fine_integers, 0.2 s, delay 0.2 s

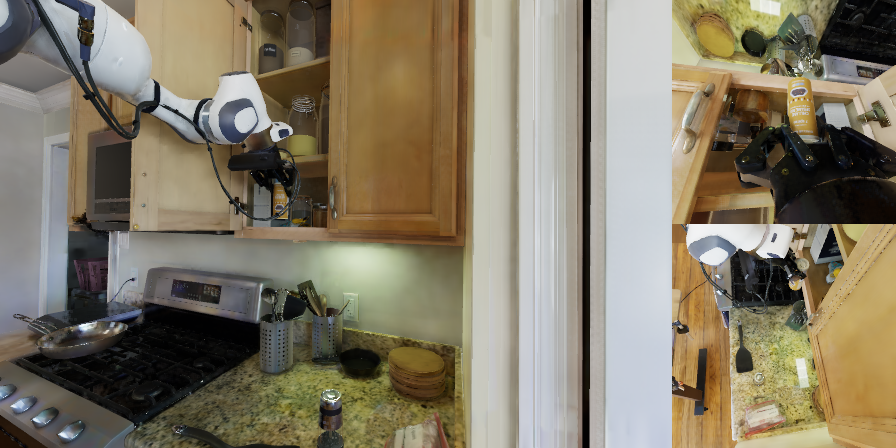R 738 57 622, 69 12 -71, -17 99 0, 47. Camera 48 -461 519, 90 43 1, 43 -90 2
73835,5699,62228,-2027,23540,852,4718

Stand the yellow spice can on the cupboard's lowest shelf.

81123,5624,61646,-2047,23517,850,738
